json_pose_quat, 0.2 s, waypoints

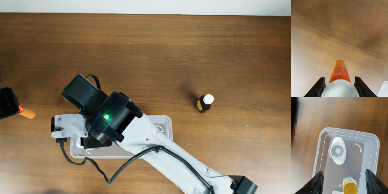R 229 156 200, -10 46 -88, 98 18 -2, 46. L 307 382 202, 35 15 -93, 37 -93 -1, 33. Camera 152 -1 790, 29 1 -96, 2 -100 0
{"right": {"position": [0.229, 0.156, 0.200], "rotation": [0.192, -0.622, -0.744, -0.150], "gripper": 0.046}, "left": {"position": [0.307, 0.382, 0.202], "rotation": [0.043, -0.964, -0.183, -0.188], "gripper": 0.033}}

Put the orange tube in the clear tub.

{"right": {"position": [0.235, 0.119, 0.216], "rotation": [0.186, -0.633, -0.735, -0.158], "gripper": 0.047}, "left": {"position": [0.309, 0.362, 0.236], "rotation": [0.036, -0.964, -0.142, -0.221], "gripper": 0.022}}
